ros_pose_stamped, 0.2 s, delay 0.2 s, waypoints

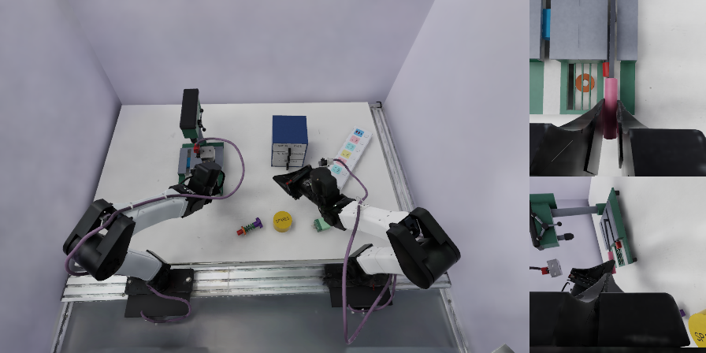R 288 -70 145, 77 53 -36, -24 -29 -93, 0. L 315 161 79, 79 0 -62, 2 -100 2, 15. Camera -184 -2 954, 51 -2 -86, -3 -100 1
right_pose: {position: {x: 0.2882, y: -0.0700, z: 0.1446}, orientation: {x: -0.749, y: 0.345, z: -0.289, w: 0.486}}
right_gripper: {position: 0.0000}
left_pose: {position: {x: 0.3147, y: 0.1609, z: 0.0788}, orientation: {x: 0.899, y: 0.013, z: 0.438, w: 0.005}}
left_gripper: {position: 0.0146}

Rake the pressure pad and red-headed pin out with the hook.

right_pose: {position: {x: 0.2883, y: -0.0699, z: 0.1446}, orientation: {x: -0.751, y: 0.342, z: -0.288, w: 0.485}}
left_pose: {position: {x: 0.3114, y: 0.1640, z: 0.0766}, orientation: {x: 0.904, y: 0.004, z: 0.427, w: -0.001}}
left_gripper: {position: 0.0000}
